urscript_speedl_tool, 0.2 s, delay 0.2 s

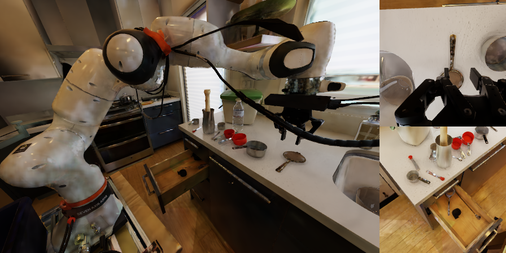R 355 257 384, 2 100 -5, -50 6 86, 42. Camera 379, -4 40 91, 100 9 0

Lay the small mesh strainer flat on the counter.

speedl(in_tool([-0.002, 0.002, -0.001, 0.00, 0.00, 0.00]), a=5)
rq_move(133)
